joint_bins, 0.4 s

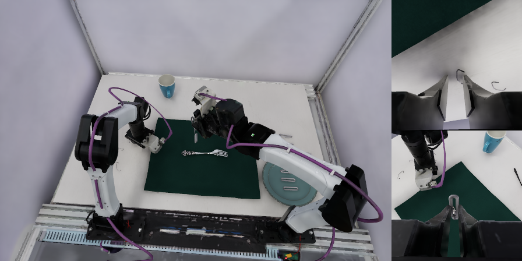R joints 47 83 71 -12 1 0, 302 26 267, 63 67 -40, 73 -68 0, 12. L joints -8 116 77 -51 -1 114, 379 289 13, -1 1 -100, -85 52 1, 24. Camera -162 28 930, 55 0 -84, 1 -100 1

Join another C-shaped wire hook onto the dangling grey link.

128 128 128 128 128 128 15 128 128 127 128 128 128 15
